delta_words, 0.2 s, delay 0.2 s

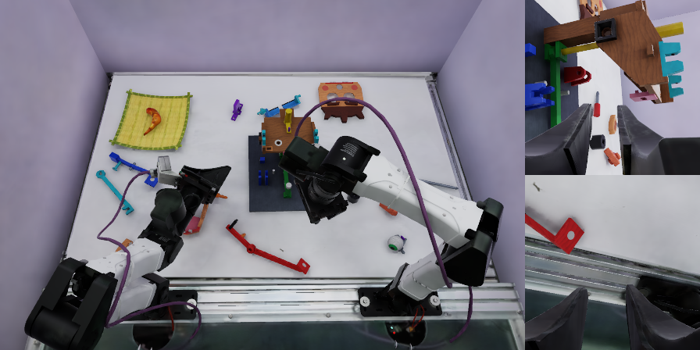R 139 759 321, -2 97 22, 94 -6 33, 26. L -90 792 454, 38 7 92, 29 -96 -5, 19. Camera 954, 1 87 49, 100 -1 0

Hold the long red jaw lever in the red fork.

R left 40 down 74 near 26 tipnear 27 ccw 30 tipleft 12 close 1 L right 0 close 1
